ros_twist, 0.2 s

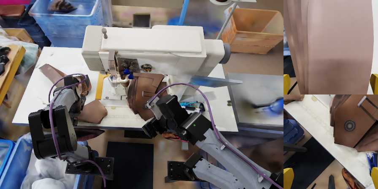R 177 -50 180, 40 40 -82, 71 -70 0, 92. L 234 341 38, 2 24 -97, 100 -7 1, 93. Camera -94 7 864, 49 1 -87, 5 -100 2

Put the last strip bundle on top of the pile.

right_twist: {linear: {x: 0.000, y: 0.000, z: 0.000}, angular: {x: 0.00, y: 0.00, z: 0.00}}
right_gripper: {position: 0.093}
left_twist: {linear: {x: 0.000, y: 0.000, z: 0.000}, angular: {x: 0.00, y: 0.00, z: 0.00}}
left_gripper: {position: 0.093}
